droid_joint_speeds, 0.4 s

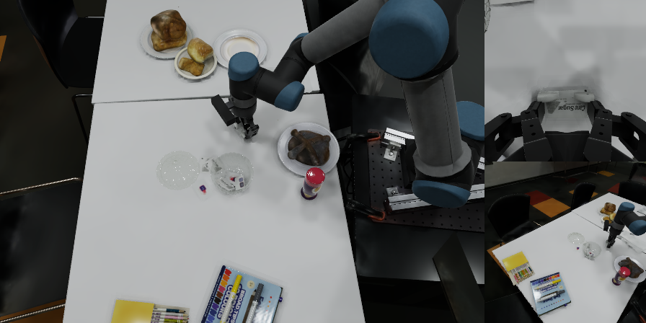R joints -205 -59 115 -146 -90 -59, 543 -104 21, -1 0 -100, 57 -82 0, 51. Camera 505 546 1060, 3 -46 -89, -100 -7 0

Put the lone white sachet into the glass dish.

[0.00, -0.13, -0.02, 0.14, 0.00, 0.00, 0.40]
